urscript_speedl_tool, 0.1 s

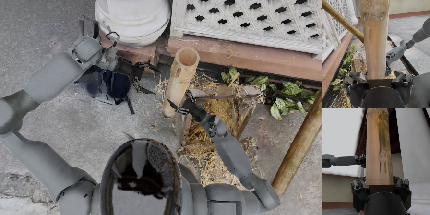R 61 835 415, -76 -52 40, 50 -5 87, 76. L -3 762 424, 87 46 -19, -26 9 -96, 97. Camera 1428, 1 92 38, 100 -1 0

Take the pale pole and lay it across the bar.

speedl(in_tool([0.000, 0.000, 0.000, 0.00, 0.00, 0.00]), a=5) # right
rq_move(162) # right
speedl(in_tool([0.000, 0.000, 0.000, 0.00, 0.00, 0.00]), a=5) # left
rq_move(0) # left
